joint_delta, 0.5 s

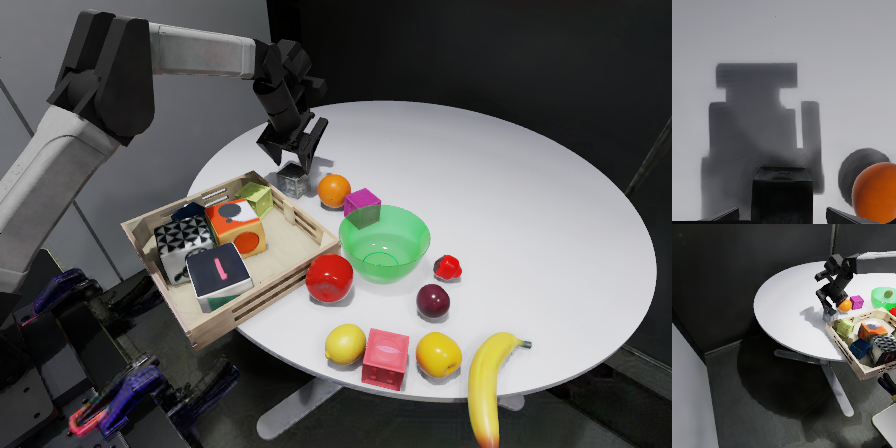R joints 10 149 132 -47 -1 -2, 554 102 69, 42 9 -90, 22 -98 1, 74. Camera 126 -430 484, 55 52 -65, 68 -73 0

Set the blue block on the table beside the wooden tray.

R522349346523480282500
